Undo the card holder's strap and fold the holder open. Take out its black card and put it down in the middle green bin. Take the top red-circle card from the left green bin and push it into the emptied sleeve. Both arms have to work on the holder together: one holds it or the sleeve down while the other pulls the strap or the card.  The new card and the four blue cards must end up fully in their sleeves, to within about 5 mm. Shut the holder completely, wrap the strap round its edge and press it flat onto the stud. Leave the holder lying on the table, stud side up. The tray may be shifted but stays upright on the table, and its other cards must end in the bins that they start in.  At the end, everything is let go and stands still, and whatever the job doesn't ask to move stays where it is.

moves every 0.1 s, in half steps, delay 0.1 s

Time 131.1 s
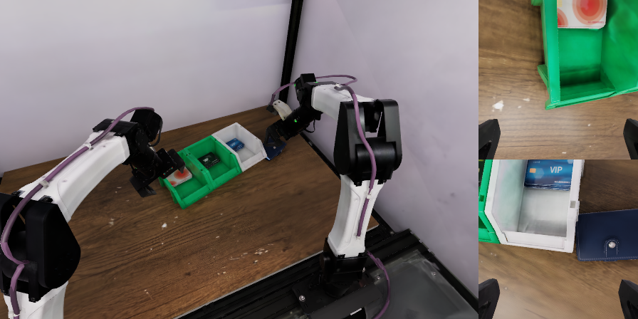C546 R529646416457586527568512572088 L448647373517595527576470558089

R533532534497496481500 L497518488472494499500
R528524525496496483500 L490502467478496499500
R525520528497494486500 L492482468488496497500
R524520526497496486500 L495474482495496496500
R521520516497496488500 L496474489
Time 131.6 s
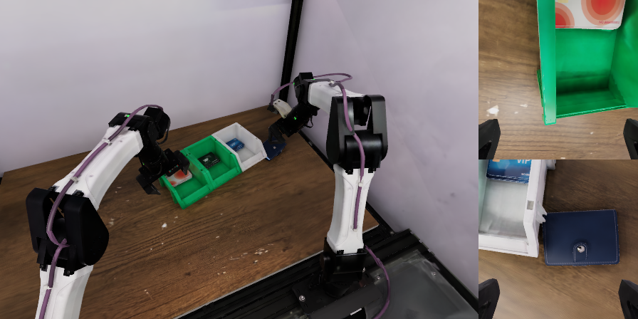C546 R533651424464590526568506574088 L448653372516597516575478562089

R519516511496498489500 L496472489
R516512509495498491500 L496474494
R515512511497498492500 L499474497
R516514509497498492500 L502476501
R516514509494498493500 L502478501
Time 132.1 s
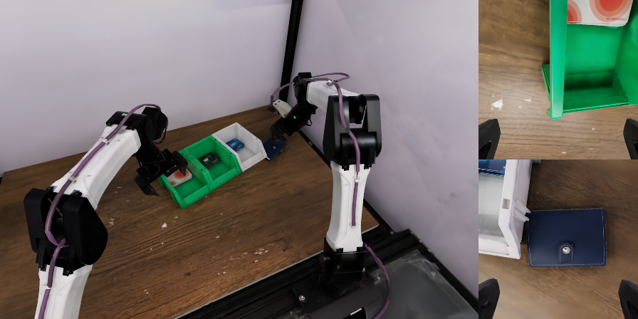C546 R535653427468591526567502574088 L447652371517598514574478564089

R513510506496498494500 L502482501
R510506502 L502484501
R510504493 L501490503
R508502492
R506502492 L502504501
